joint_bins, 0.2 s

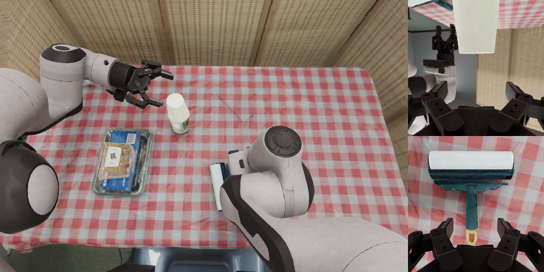R joints 9 -5 3 -155 0 151 -136, 401 -168 109, 1 0 -100, 98 21 1, 65. L joints 9 38 1 -92 -71 76 -91, 603 101 261, -23 -97 -10, 97 -23 0, 85. Camera 235 -27 863, 36 2 -93, 5 -100 0

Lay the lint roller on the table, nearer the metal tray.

128 128 128 128 128 128 128 194 128 128 128 128 128 128 128 254
